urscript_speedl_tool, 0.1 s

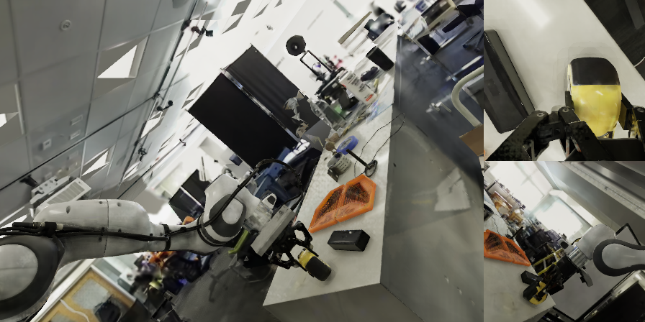R -151 379 707, 2 100 -1, -99 2 -15, 45. Camera 442, -9 8 99, 66 75 0

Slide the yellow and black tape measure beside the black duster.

speedl(in_tool([0.000, 0.000, 0.008, 0.00, 0.00, 0.00]), a=5)
rq_move(222)
